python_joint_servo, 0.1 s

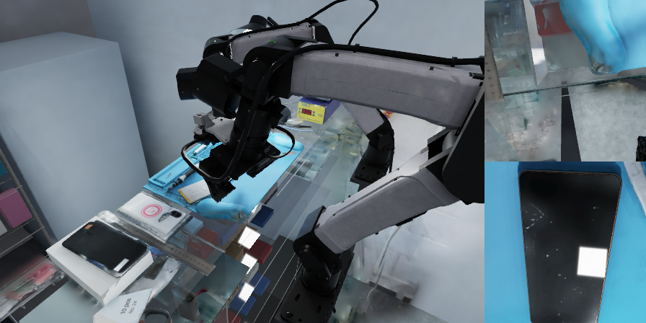R joints 35 134 125 -86 0 -55, 352 22 86, -7 -5 -100, 100 -1 -7, 93. L joints 4 56 57 -74 4 13, 188 233 165, 29 -5 -95, -17 -99 0, 93. Camera -56 586 514, 44 -69 -57, -84 -54 0
right.servo_j([0.614, 2.330, 2.175, -1.494, 0.000, -0.953])
right.gripper.move(0.093)
left.servo_j([0.067, 0.980, 0.997, -1.289, 0.072, 0.221])
left.gripper.move(0.093)

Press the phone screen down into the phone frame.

right.servo_j([0.623, 2.261, 2.169, -1.495, -0.003, -0.919])
right.gripper.move(0.094)
left.gripper.move(0.094)
